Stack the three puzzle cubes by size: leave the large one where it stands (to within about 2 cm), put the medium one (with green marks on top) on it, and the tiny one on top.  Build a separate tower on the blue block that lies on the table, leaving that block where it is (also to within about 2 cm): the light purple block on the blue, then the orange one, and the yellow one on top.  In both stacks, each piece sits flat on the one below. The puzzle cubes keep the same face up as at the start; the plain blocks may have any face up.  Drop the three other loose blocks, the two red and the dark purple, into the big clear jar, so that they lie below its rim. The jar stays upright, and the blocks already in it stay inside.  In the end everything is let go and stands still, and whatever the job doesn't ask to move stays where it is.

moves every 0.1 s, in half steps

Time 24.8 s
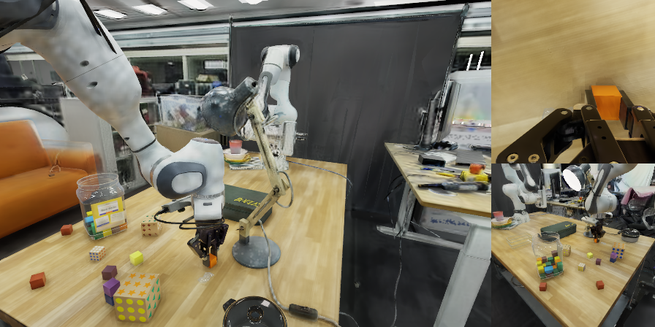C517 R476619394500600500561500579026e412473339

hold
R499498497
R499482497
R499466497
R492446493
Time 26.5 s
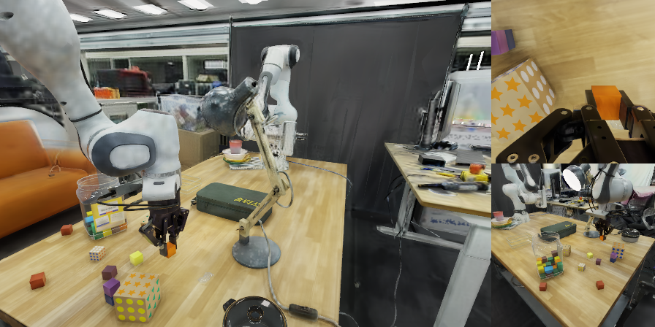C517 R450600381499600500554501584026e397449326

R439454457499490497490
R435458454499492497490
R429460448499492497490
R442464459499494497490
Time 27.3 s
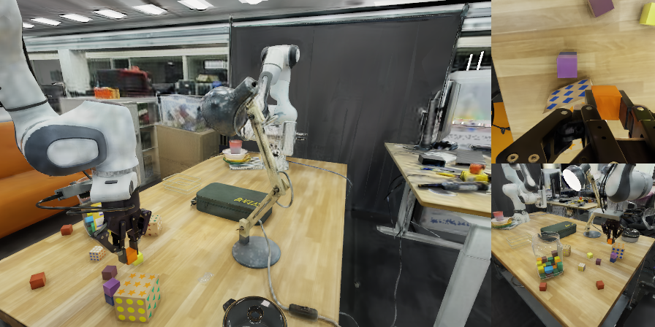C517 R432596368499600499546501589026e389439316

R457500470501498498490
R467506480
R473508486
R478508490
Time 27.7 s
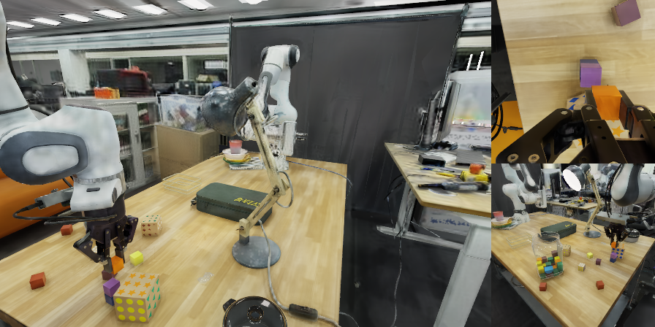C517 R426598363500600499544501590026e388438315

R483508494
R487506500
R490508503
R494512504
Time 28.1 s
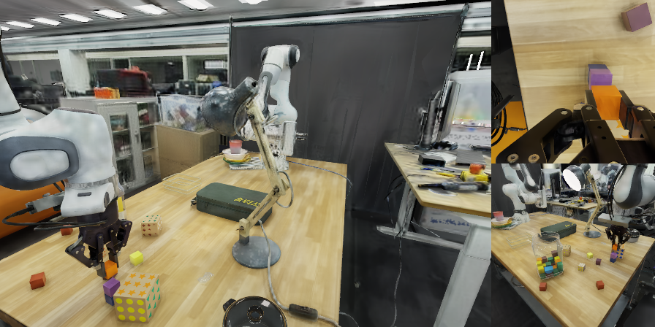C517 R424599362500600499544501590026e388438315

R498516506
R501516504
R504514508
R506510508
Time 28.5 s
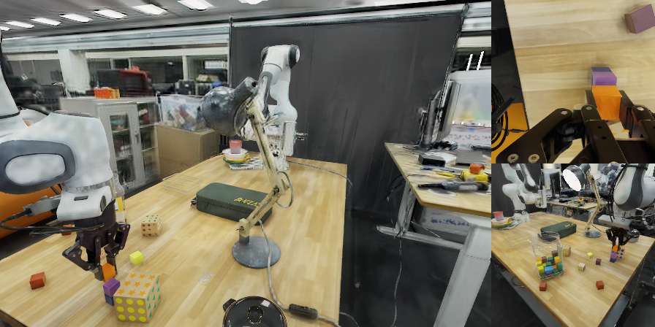C517 R423600361500600499545500589026e388439316

R505508510
R505506510
R504504512
R505504510
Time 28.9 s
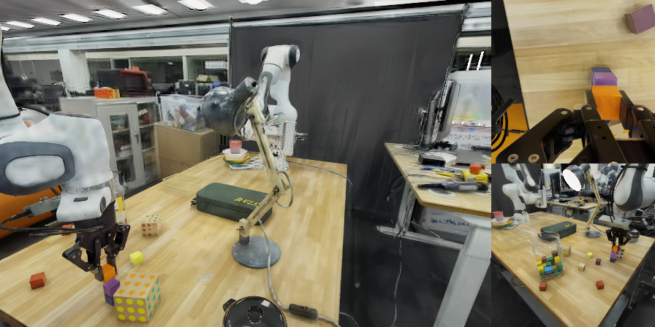C517 R423601361500600500546500589026e389439316

R507504511
R506504508
R504502506
hold
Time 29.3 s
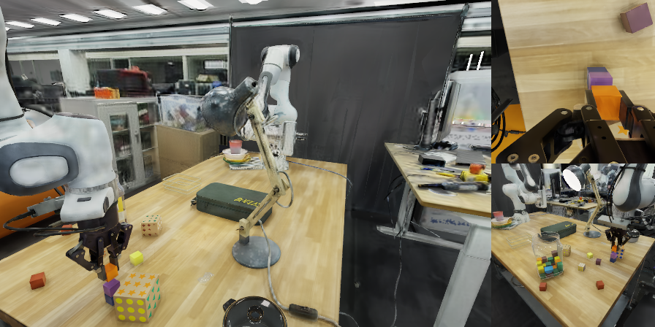C517 R424601362500600500546500589026e389439317

hold
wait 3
R496510499
R494520498498498499490
R496528499
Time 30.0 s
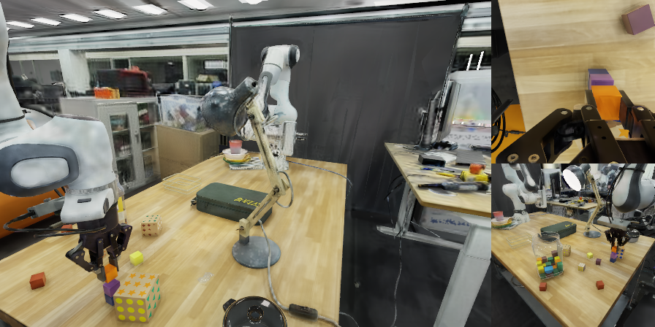C517 R423602362500600499545501589026e390440318

R500530500
R504524501
R506514502
R506506502
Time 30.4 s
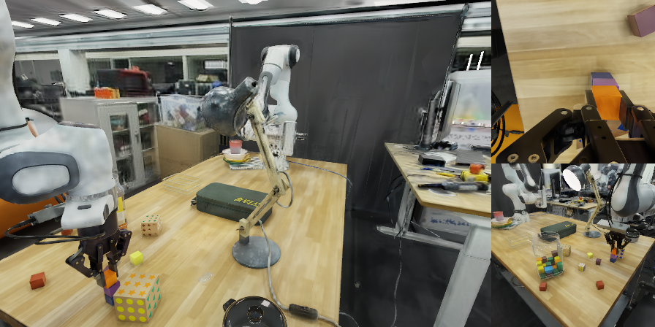C517 R423606362500600499545501589026e391442320

R506502502
R504500501
hold
hold
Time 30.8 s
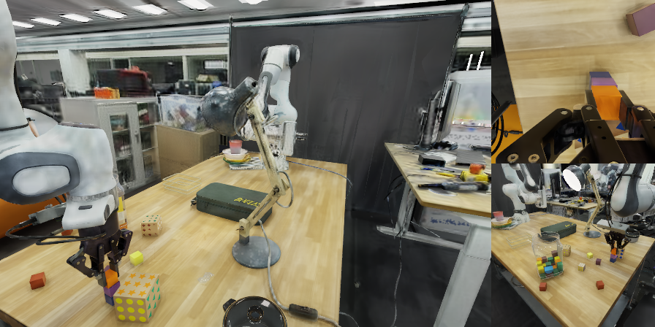C517 R423606362500600499545501589026e391442321

hold
hold
hold
R500500500500500500520
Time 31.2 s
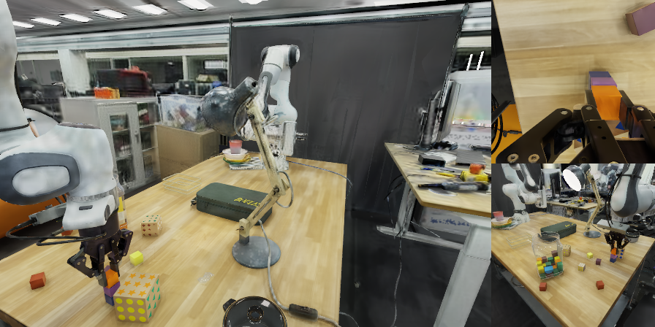C517 R424606362500600499545501589026e391442321

R500500500500500500520
R500500500500500500520
R500500500500500500513
hold
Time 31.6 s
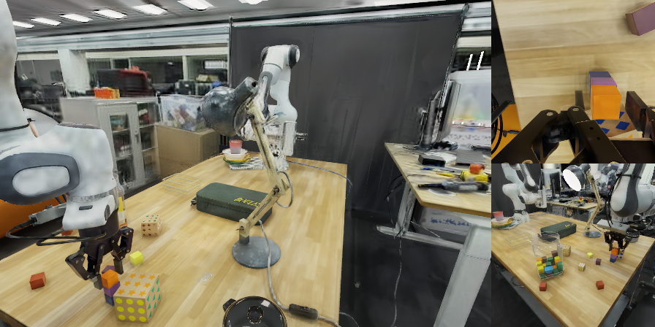C517 R424606362500600499545501589046e391442321

hold
hold
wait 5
R500484500500500500516
R500470500500500500516
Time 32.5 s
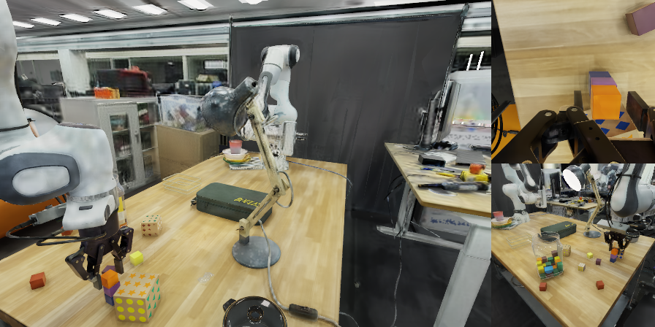C517 R424606362500600499545500589052e391442320

R498442499500500500514
R496418499499500502505
R491418501499492502500
R484428503499486504500
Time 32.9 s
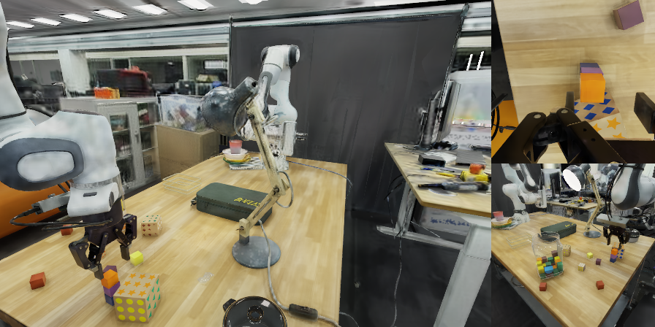C517 R426599364501600500542499591062e388439316

R481450506499480504500
R483468511497474503500
R487480519497464501500
R489488530496456501500
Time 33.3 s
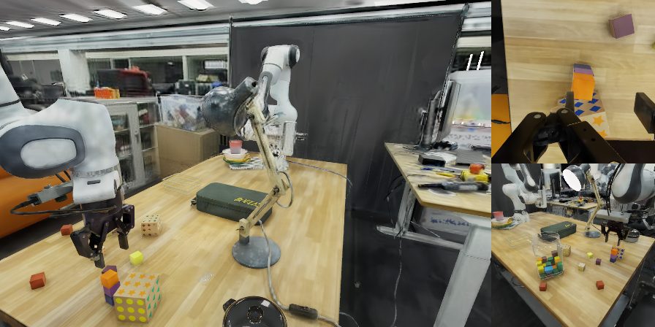C517 R425594367500600501530498595062e387437312

R491490539496450501500
R496494543496448501500
R501498540496446501500
R505504535494446500500
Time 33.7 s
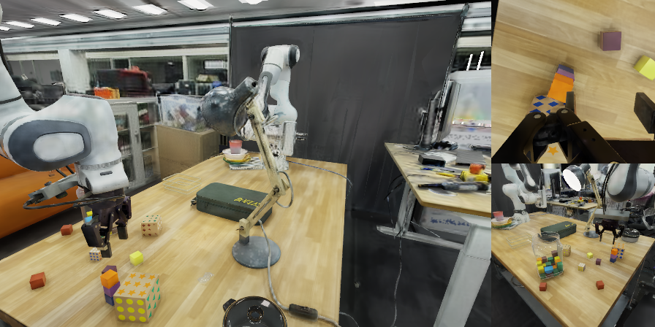C517 R423593374500600502505498600062e387437314

R506506532494448500500
R505508529494450500500
R503510527494452500500
R504510525494454500500
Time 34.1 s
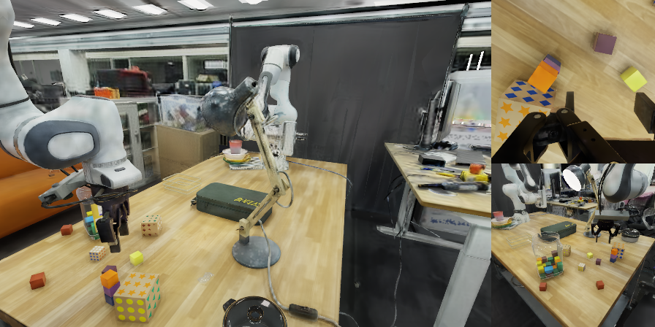C517 R423594379500600502480498598062e389439316

R505512523494454500500
R504514525494452500500
R505520527494450500500
R505524529494448500500
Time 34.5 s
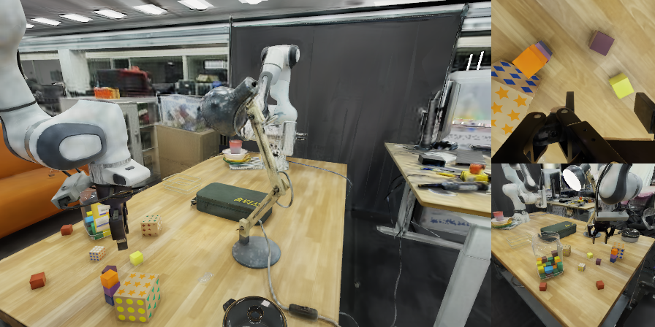C517 R423596384500600502458498591062e391441319

R503528533494446500500
R503532535494446498500
R504534537494448498500
R505534535494454498500
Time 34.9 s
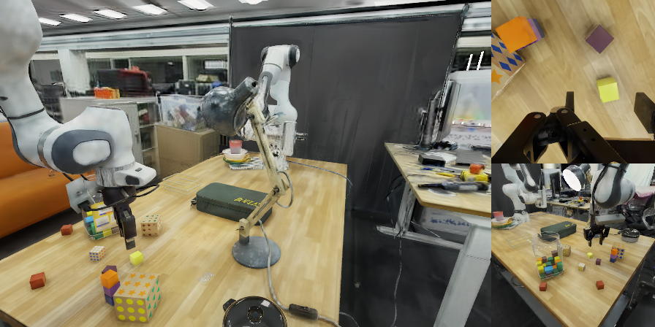C517 R422600389499600502436498577062e393445323

R507528530496464499500
R506524525496470499500
R507520522496476499500
R506516519496478499500
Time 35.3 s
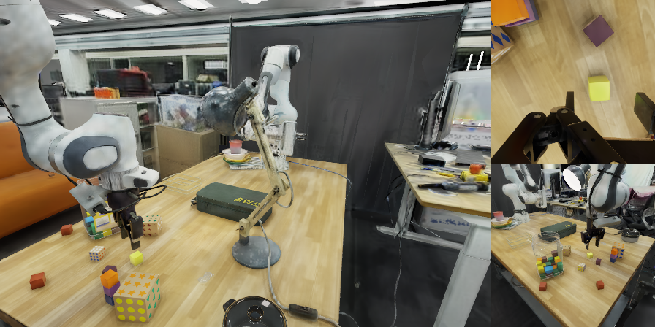C517 R422604393499600501426498567062e395448327

R507514515496482499500
R507514511496486499500
R507516509496488499500
R506516506497492497500
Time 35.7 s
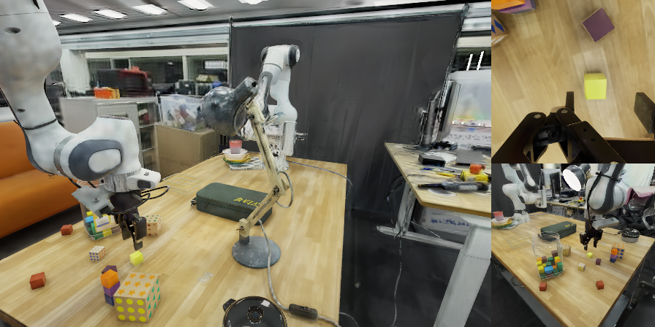C517 R422606395498600501422498562062e397450329

R507512505497494497500
R506506502497494497500
R506502502497496497500
R506500502497496497500
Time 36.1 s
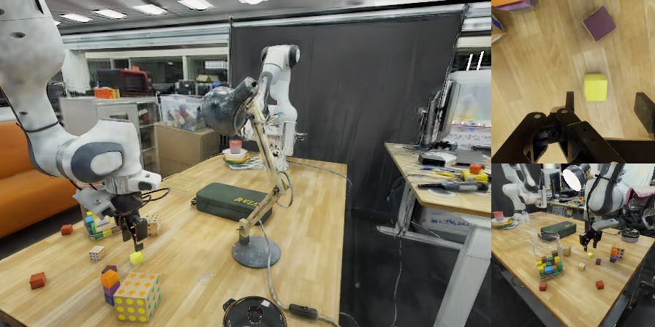C517 R422607395498600501421498562062e397452330

R506498502
R506498500
R504498499
R505500498
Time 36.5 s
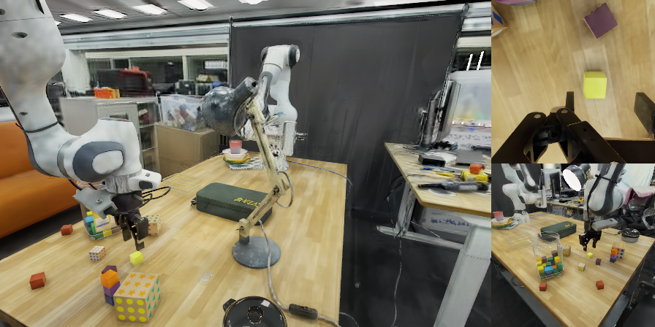C517 R422607396499600501420499560062e397452330

R503500497
R503500497
hold
hold
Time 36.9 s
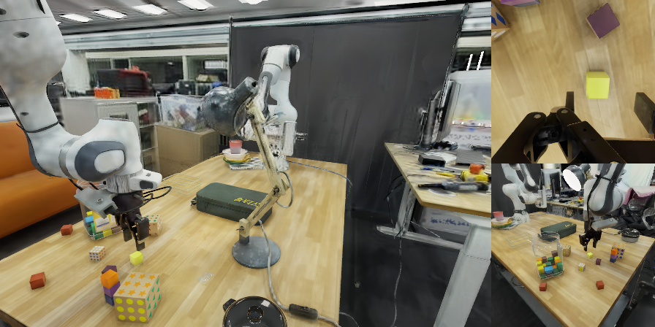C517 R423607395500600500420500560062e397452330

hold
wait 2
R501522498
R503546497500496500500
R503560499
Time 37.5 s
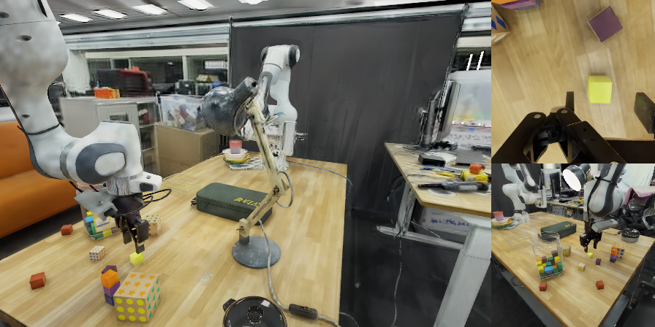C517 R423610394499600498420501560062e398453331

R503566503
R504556508
R505544510
R507526511505498498500
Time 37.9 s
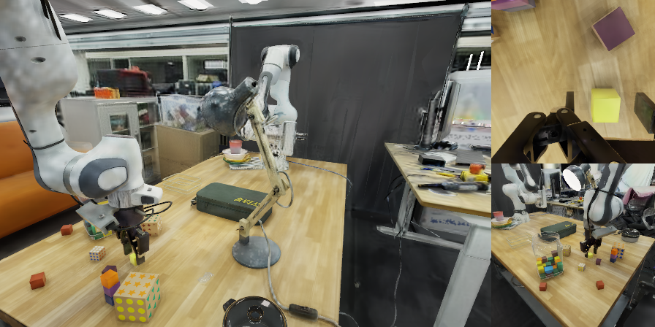C517 R422618394499600497420501560062e399458335

R507512511505498498500
R506504508505498498500
R504500508505498498500
R502498507505498498500
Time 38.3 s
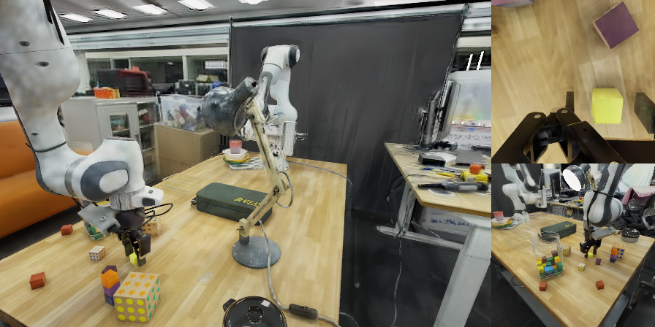C517 R423619394499600498420501560062e400460336

R502500507
R501500503504498499460
R500500500503498499460
R499500496500498500460
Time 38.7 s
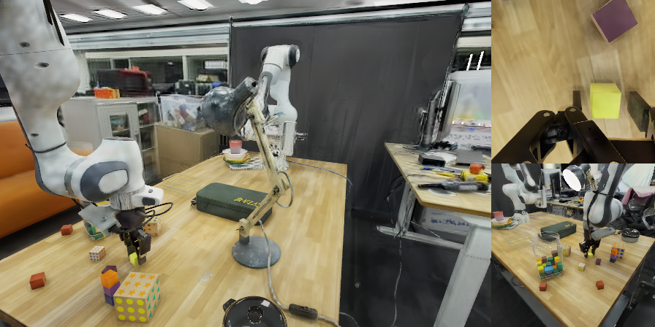C517 R423619396500600500420500560045e400460336

R499500496500498500460
R499500496500498500460
R499498496500498500469
R499498496500498500475
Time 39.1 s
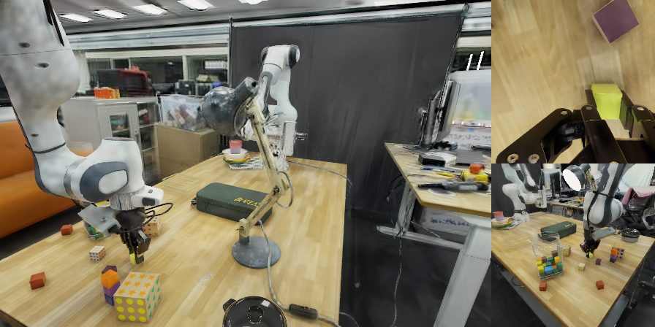C517 R423619395500600500420500560026e400460336

R499498496500498500475
R499498496500500500475
R499498496
R499498496
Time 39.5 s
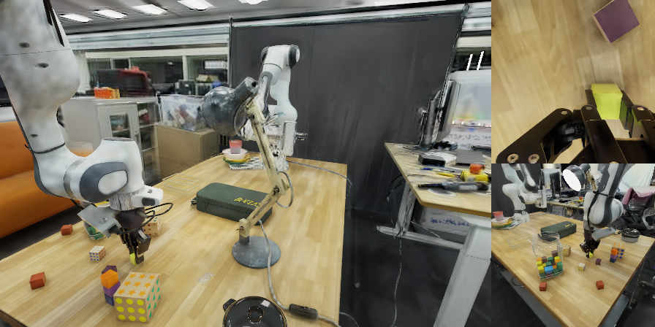C517 R423619395500600500419500559026e400460336

R499498496
R499498496
R499484496
R499470497
R499448497
R499428497499498502490
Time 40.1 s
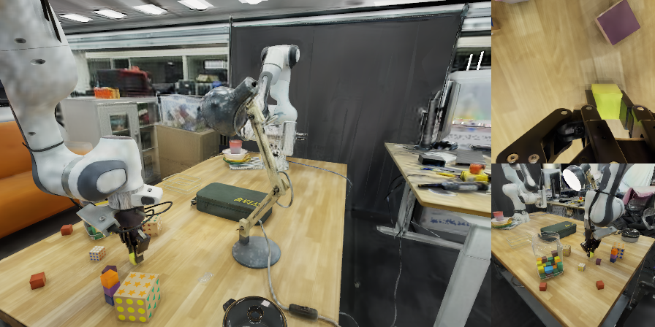C517 R424617394501600500419500559026e399458334

R500416470499494502490
R501410443497490501490
R504404410497484501490
R507396390497480501490
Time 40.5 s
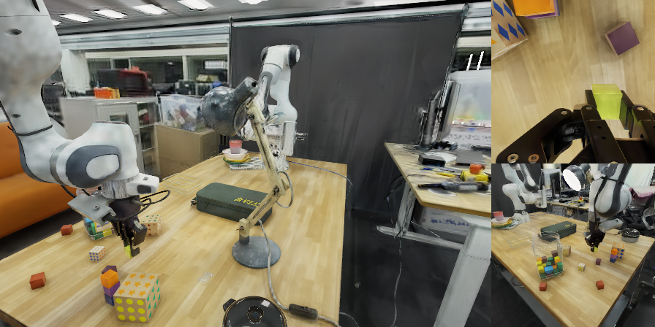C517 R424607387501600500416501555026e397449326

R503406387499480502490
R500420398499482502490
R494438415499486502490
R491454442499488502490
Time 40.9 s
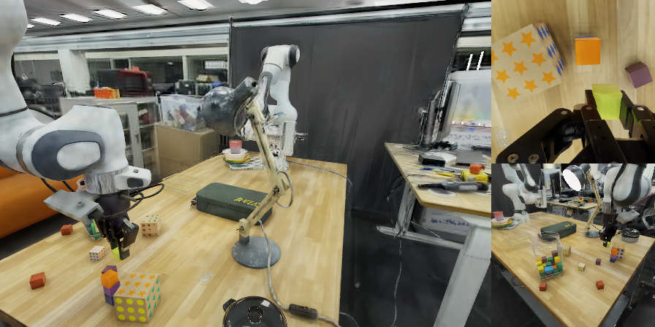C517 R425597372500600499412501548026e395439314

R492468457499492502490
R493478466502494501490
R497484473
R499486478502496501490
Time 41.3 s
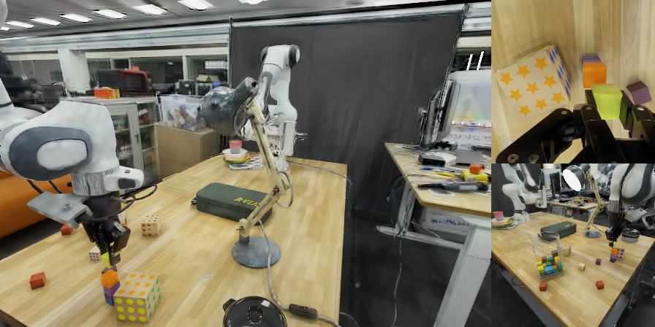C517 R424596365500600498411501545026e394437309

R501486485
R503486492
R503490497
R503494499
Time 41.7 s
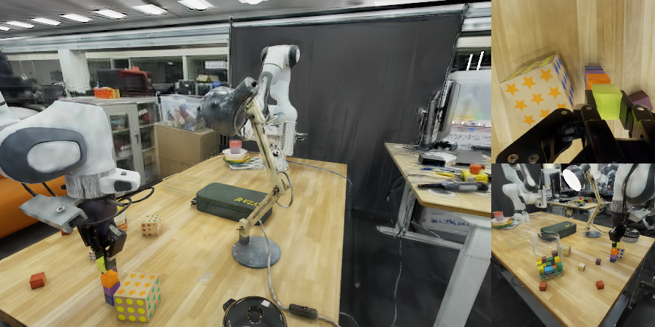C517 R423596362499600498410500545026e394436308

R503498499504498499490
R505498504
R506496508
R506494513
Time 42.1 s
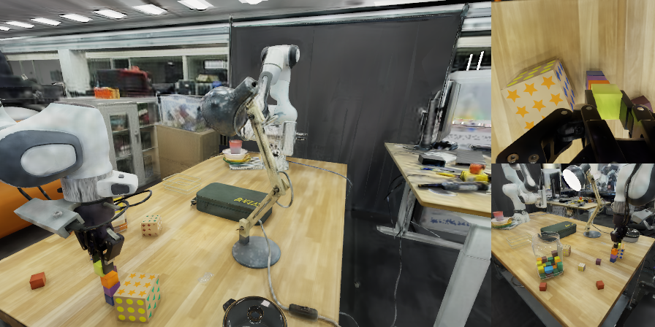C517 R423596360500600498410500544026e394436308

R505492515
R507492515
R506492513
R507494511
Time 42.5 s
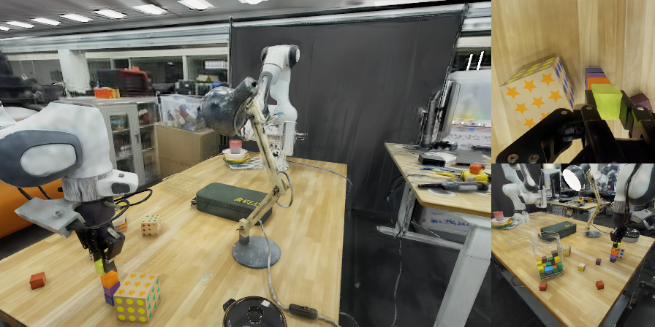C517 R423596361500600499410500544026e394436307

R505496510
R502498507
hold
hold
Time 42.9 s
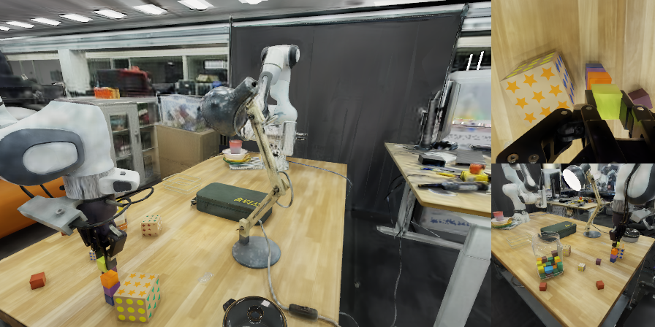C517 R424595362500600500410500544026e394436307

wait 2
R500512500
R500522500
R500530500
R502536501
R503532503
R505526504
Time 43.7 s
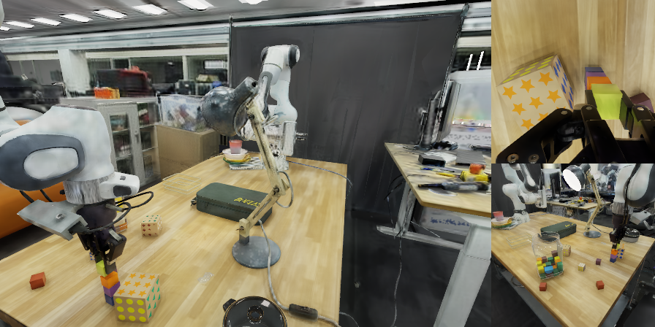C517 R423598361499600500410500544026e396437309

R505518504
R505514504
R505510504
R504508501
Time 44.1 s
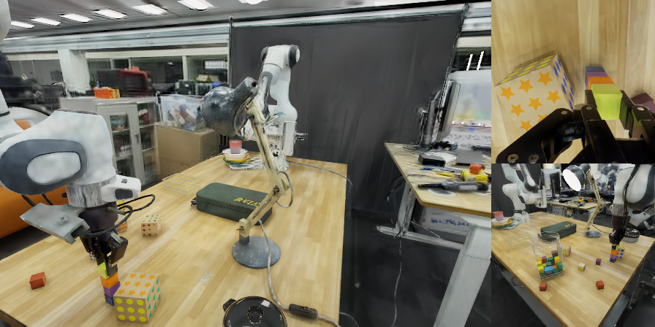C517 R424600362499600500410499544026e397438311

R502504501
hold
hold
R496500501
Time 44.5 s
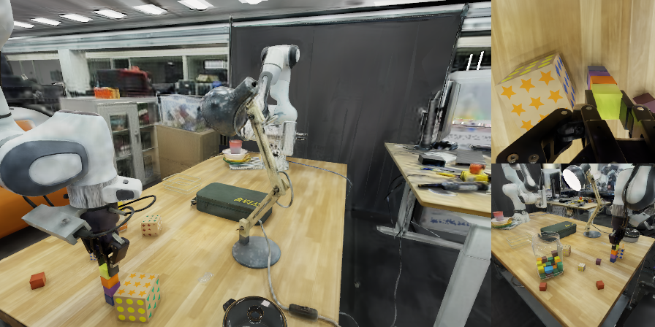C517 R424600362500600500410500543026e397438311

R496500501500500500521
R496500499500500500521
R498500499500500500521
R499498497500502500514
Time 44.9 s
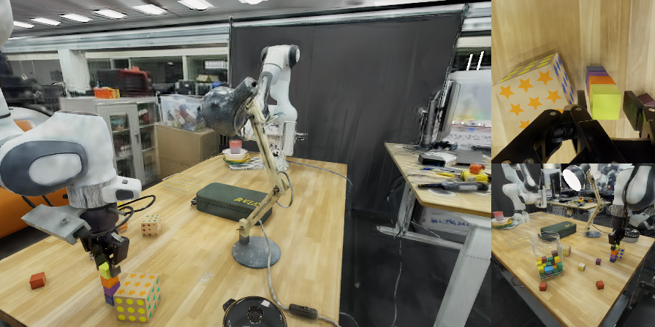C517 R424600362500600500410500543044e397438311

R501498498500502500505
hold
hold
hold
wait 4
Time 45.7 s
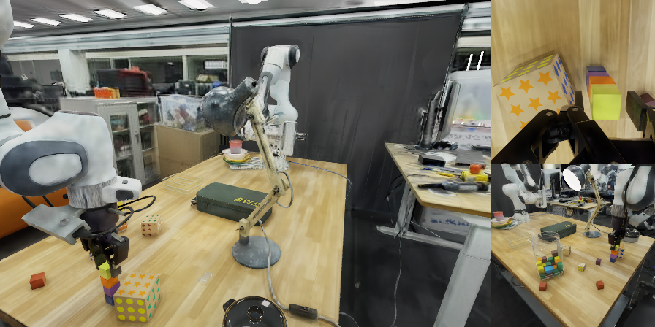C517 R424600362500600500410500544047e397438311

R498484499500500500516
R498468499500500500516
R498442499500500500514
R497420497498500499505
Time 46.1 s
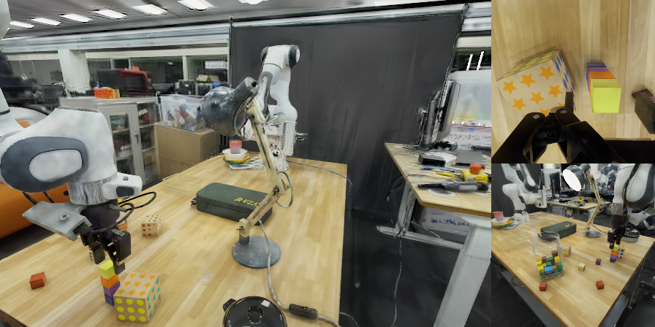C517 R425597363500600500410500544063e396437310

R493426514503494499500
R490440535505488498500
R485470556507482498525
R484496571509478499525
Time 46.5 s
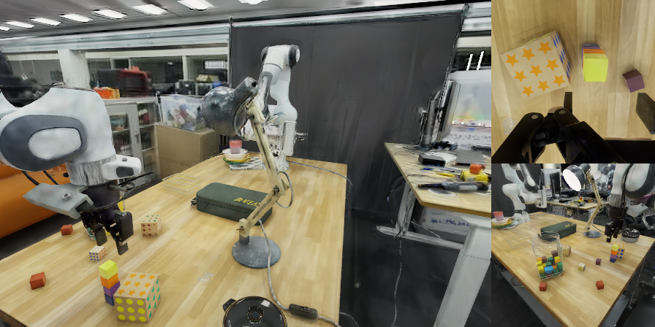C517 R424589369502600504409501540070e392434305

R488512583510476497523
R492522595512474496514
R494530602514472496505
R494536608516470497500
